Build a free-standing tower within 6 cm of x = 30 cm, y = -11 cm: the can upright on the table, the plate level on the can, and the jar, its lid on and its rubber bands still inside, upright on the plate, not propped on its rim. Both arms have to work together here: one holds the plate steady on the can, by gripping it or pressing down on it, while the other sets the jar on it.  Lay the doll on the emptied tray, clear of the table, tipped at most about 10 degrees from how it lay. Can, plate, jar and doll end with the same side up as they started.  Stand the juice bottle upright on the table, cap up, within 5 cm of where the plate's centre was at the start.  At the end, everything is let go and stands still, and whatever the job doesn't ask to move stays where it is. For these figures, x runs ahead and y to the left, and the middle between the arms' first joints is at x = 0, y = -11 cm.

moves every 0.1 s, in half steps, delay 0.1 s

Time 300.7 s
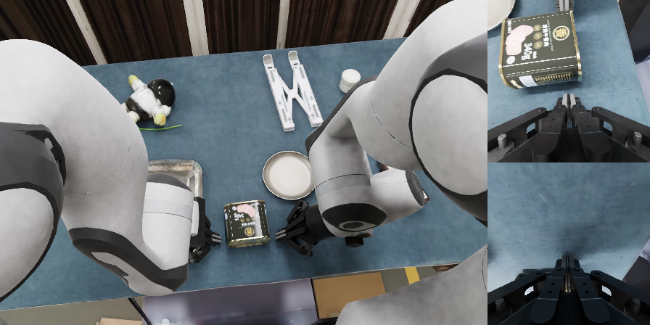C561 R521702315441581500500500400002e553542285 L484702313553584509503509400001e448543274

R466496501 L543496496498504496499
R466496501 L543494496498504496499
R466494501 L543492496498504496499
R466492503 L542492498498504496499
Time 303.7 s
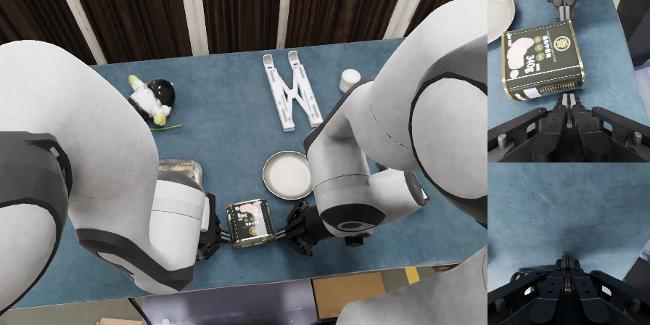C561 R521702315442581500500500400002e553542285 L489700313553584507501507400001e449543273

R465476507 L500488496
R465476507 L501490494
R465476507 L501494494
R465476507 L500498496
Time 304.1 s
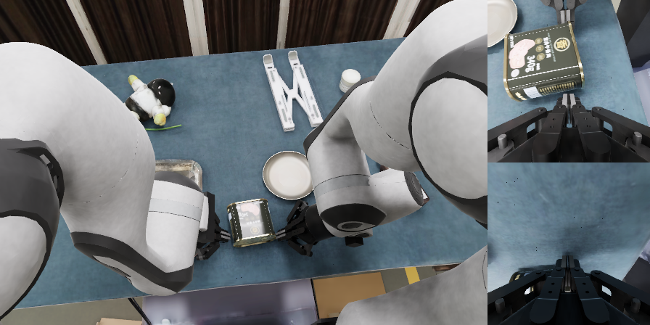C561 R521702315442581500500500400002e553542285 L489699313554584508502508400001e449542272

R465476507
R465476507 L500504498
R465476507 L500504500
R465476507 L500504500
R465476507 L500504500
R465476507 L500504500
R465476507 L500504500
R465476507 L500504500
R465476507 L500504500
R500500500500500500499 L500500500
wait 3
R502494500
R504486500
R506482501 L494498497
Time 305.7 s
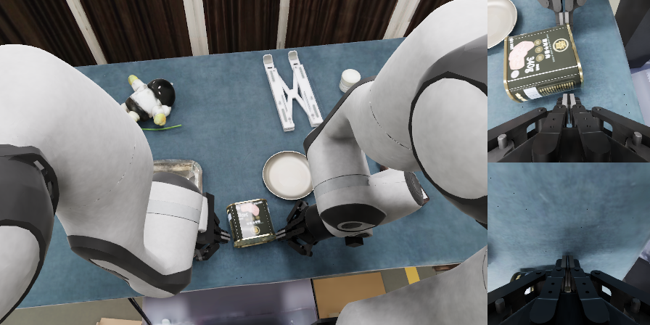C561 R521702315442582500500500400002e553542285 L489698313554584508502508400001e449542271

R508476503500498498499 L490496497
R510476503501492494499 L489498493500492504499
R512476503501486490499 L489498489499486508499
R514476505502478484499 L491498487497478512499
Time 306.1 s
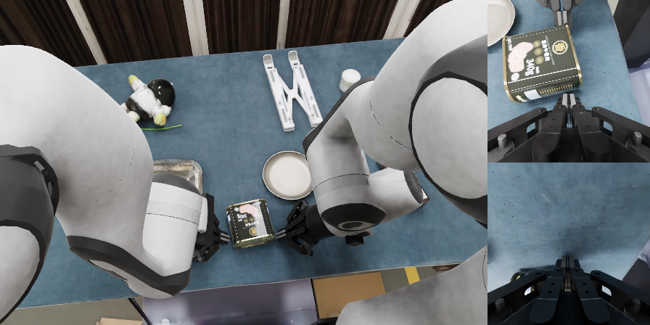C561 R521702315443582499503500400002e553542285 L489699312554584507502507400001e449542271

R515476508502474480499 L489498485498472516499
R513476507502480480499 L487498487499476514499
R510476505504482480499 L487498491501478514499
R508476505504482480499 L484498494499476514499
